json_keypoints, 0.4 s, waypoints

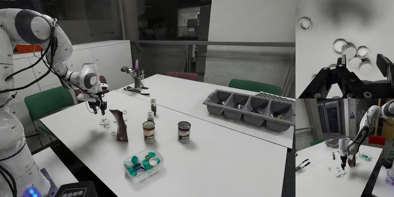R 483 239 111, 1 2 -100, -37 93 1, 57. Camera 30 -659 636, 66 63 -42, 67 -74 -6
{"arm": {"points": [481.7, 236.3, 231.0, 497.2, 202.9, 110.6, 469.1, 274.2, 111.5]}}

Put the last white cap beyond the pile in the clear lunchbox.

{"arm": {"points": [664.6, 261.8, 201.8, 672.8, 224.5, 81.9, 656.4, 298.6, 81.8]}}
